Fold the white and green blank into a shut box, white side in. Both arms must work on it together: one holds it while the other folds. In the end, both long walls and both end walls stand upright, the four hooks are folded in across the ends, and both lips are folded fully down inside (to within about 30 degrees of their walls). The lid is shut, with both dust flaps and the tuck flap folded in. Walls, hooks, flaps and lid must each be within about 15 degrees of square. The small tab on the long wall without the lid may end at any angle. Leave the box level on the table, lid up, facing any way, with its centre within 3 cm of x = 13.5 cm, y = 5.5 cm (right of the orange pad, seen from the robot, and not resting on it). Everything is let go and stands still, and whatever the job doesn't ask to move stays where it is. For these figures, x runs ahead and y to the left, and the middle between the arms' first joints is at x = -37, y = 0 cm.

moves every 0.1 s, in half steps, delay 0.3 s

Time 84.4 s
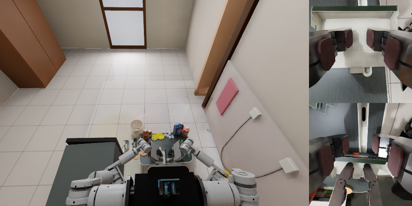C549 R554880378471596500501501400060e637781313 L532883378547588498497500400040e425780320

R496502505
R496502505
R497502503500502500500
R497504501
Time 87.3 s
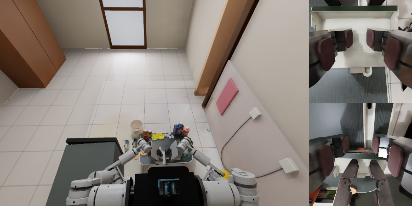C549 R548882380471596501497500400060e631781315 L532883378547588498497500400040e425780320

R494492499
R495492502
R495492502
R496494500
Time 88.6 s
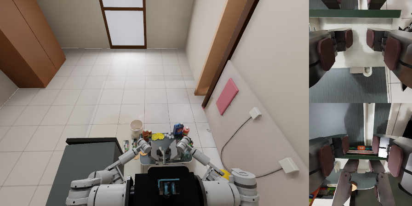C549 R546878380471596501497500400060e629781316 L532883378547588498497500400040e425780320

R491492501
R491494501
R491494501
R496496500
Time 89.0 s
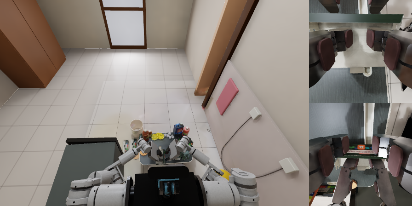C549 R545877380471596501497500400060e628781316 L532883378547588498497500400040e425780320

hold
hold
hold
R506496501 L498496499
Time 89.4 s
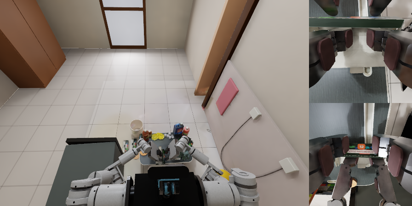C549 R543876380471596501497500400060e628781317 L532883378547588498497500400040e425780320

R513492499 L496494500
R512484497500500500506 L496496500
R505476493500498500506 L497496501
R501474492501496498500 L497496501
R503474493 L497498501
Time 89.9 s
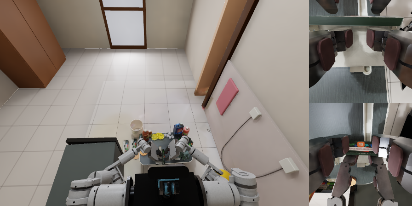C549 R543873380471596501498500400064e628780317 L531882378546589498496500400040e424780320

R503472493502496501500 L497498501
R502484496503490499505 L488490502
R501494498502488496500 L481484505
R500498500502488496500 L478482506
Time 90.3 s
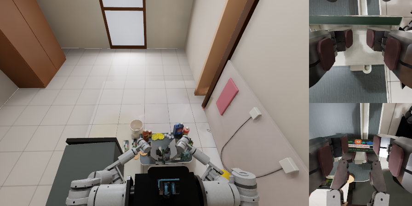C549 R544868378471596500501501400065e629780318 L530882378546589498496500400040e423780320

R498498499503486497500 L480482507
R499498497503486497500 L480482507
R501498498503490499500 L484488506
R500498500503490499500 L482496507500500504500
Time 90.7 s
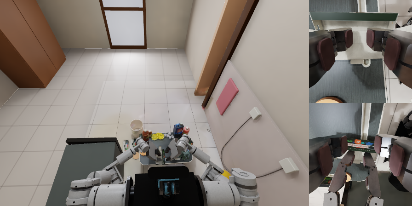C549 R545867378473596500510502401067e629779320 L526878378546589498496500400040e421780320

R501498498502488496500e488500503 L476498510501500509500
R501498498502486496500e485498504 L477498514501498509500
R497498497503486497500 L477498514501498509500
R498498499503488497500 L476498511502500512500
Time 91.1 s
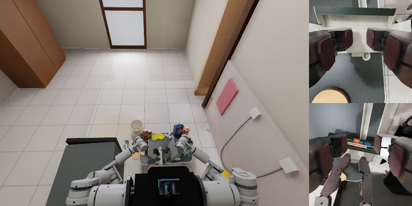C549 R546867377476597499519504402068e628778321 L521877379543590498496499400040e419779321

R499500497502490496500 L483498508501500507500
R498498499503490497508 L485500509500500504500
R499498497503488497508 L476502510501498509500
R501498498503486497500 L475500513500498511500
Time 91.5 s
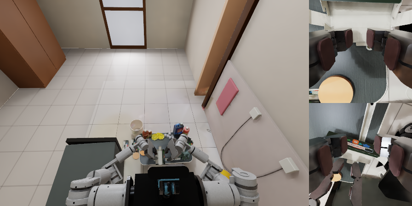C549 R545866377478597499526505404068e627778322 L517877381537593499497500400040e420778324

R499498497503486497500 L476500511501500509500
R499498497502488496500 L477500514501500509500
R501498498501490498500 L483500510501500507500
R498498499503488499506 L485502509501500509500e520496504
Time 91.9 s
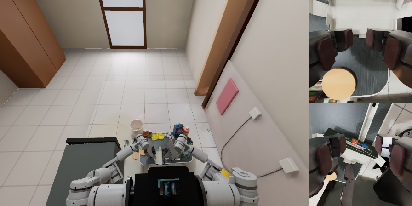C549 R545866377480598499536507407075e626777323 L511877384531595499498500400040e421776326

R499500497503486497506 L482508506501500513500
R499498497503486497500 L488508503501500513500
R499498497503486497500 L488506503501500513500
R499500497502488496500 L490504504500500511500
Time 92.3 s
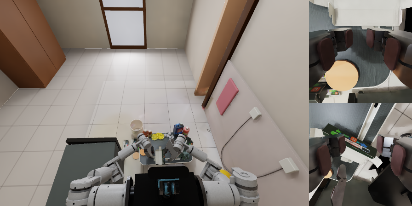C549 R545866376482598499545507411079e626776325 L507878385523597499498500400040e424774328

R500500500502492496500 L492504503501500509500
R499498497504482495505
R499496493507468494505
R496496494508464492500
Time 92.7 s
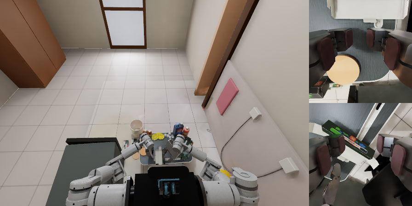C549 R545865375484599499552508415079e625774327 L504879386515599500498500400040e429772330

R496498494508464491500e480496507
R498498495508464491508e481498503
R496498494506466492507
R496500494503468493506
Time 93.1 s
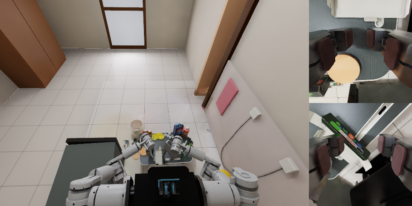C549 R545865375490600502573508432083e623773329 L504879386514599500498500400040e430772330

R495500496502470494500
R497500497502478496500 Le507504494
R498502495500480496500 Le508504492
R498502495500480496505
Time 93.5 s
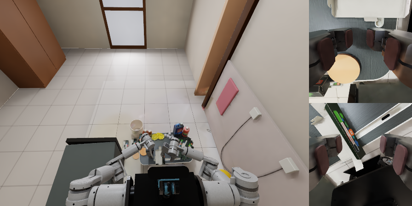C549 R544865373495600503588506453094e620771331 L504879386514599500498500400040e430772330

R497500497499482497505
R498502499499484497500
R500502500499484497500
R499502497499482497500
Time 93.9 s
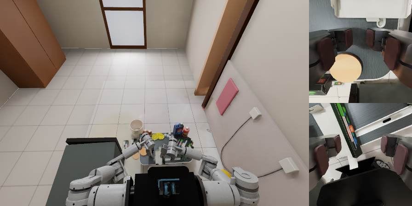C549 R543865371497600502594503466097e618769333 L504879387514599500498501400040e430772330

R496502498500482496500
R497504497500484496500
R498502499499490497500
R498502499499488497505
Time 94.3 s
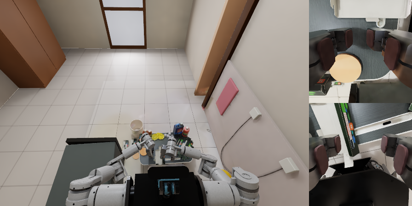C549 R543866371500600501598500479097e617768335 L505879387514599500498501400040e431772330

R496502498499484497505
R499502497499482497500
R499504497499482497500
R498502499499488497500
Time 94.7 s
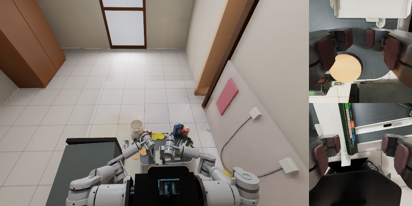C549 R543866370502600500599498489101e615766336 L505879387514599500498501400040e431772330

hold
hold
hold
hold
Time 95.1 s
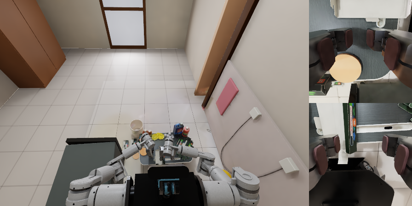C549 R543867370504600500600496498101e613765337 L505879387514599500498501400040e431772330

R500512500
R497524501
R497526503
R497522501
R500520500
R500518500
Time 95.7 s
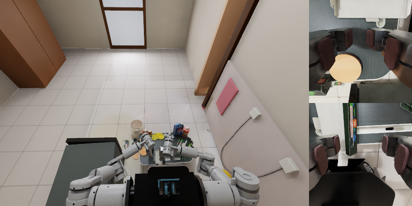C549 R542869371504600500600496498101e613765337 L505879387514599500498501400040e431772330

R500518500
R501516498
R503516499
R502514501
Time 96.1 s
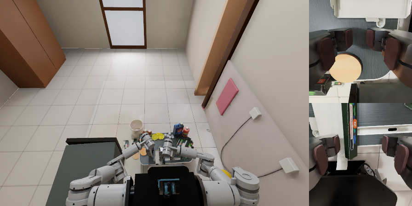C549 R542874371504600500600496498101e612766336 L505879387514599500498501400040e431772330

R500512500
R503510499
R501510498
R500508500
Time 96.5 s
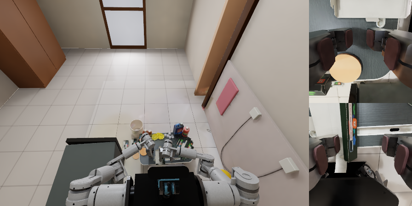C549 R542877371504600500600496498101e612767335 L505879387514599500498501400040e431772330

R502508501e506494507
R502508501e506494507
R504506502
R503506499
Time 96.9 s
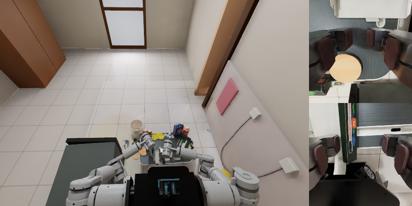C549 R541879370503600499600497499101e612767335 L505879387514599500498501400040e431772330

R502506501
R500504500
R500504500
R500504500
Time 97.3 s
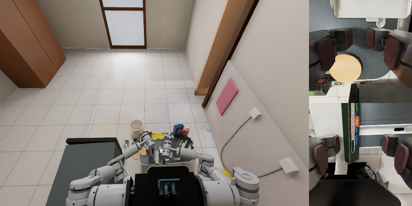C549 R541880370503600500600497499101e612766335 L505879387514599500498501400040e431772330

R503506499
R503506499
R500504500
R500504500
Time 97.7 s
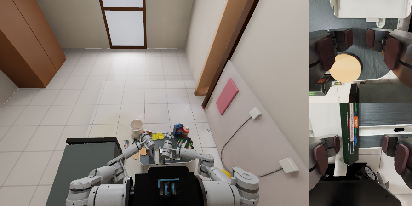C549 R541881370503600500600497498101e612767335 L505879387514599500498501400040e431772330

R500504500
R500506500e504494506
R500504500e505494509
hold
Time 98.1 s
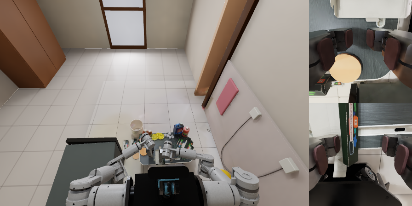C549 R541882371503600500600497498101e612767335 L505879387514599500498501400040e431772330

hold
hold
hold
R500502500
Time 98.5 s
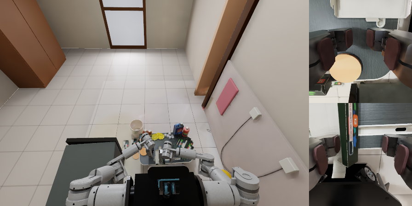C549 R541882370503600500600497499101e612766335 L505879387514599500498501400040e431772330

R500504500
hold
R501504498
R500506500
hold
R500500500
hold
R502500501
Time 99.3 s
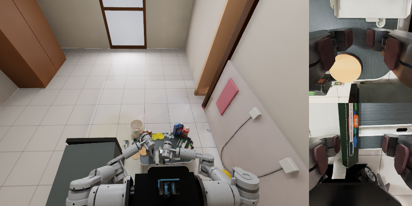C549 R541883370503600500600497499101e612766335 L505879387514599500498501400040e431772330

R500498500
R501496498
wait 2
R500500500
R500502500
hold
